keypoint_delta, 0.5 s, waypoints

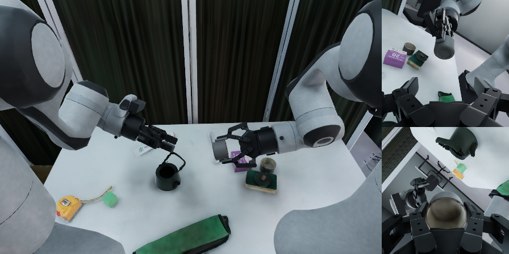R 77 566 508, -97 23 -3, 18 64 -75, 54. L -69 547 517, 90 35 -24, -2 -54 -84, 85. Camera 781, -2 68 73, 100 3 0

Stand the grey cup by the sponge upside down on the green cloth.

R493500513506467469482420531 L557518488522433545515463521
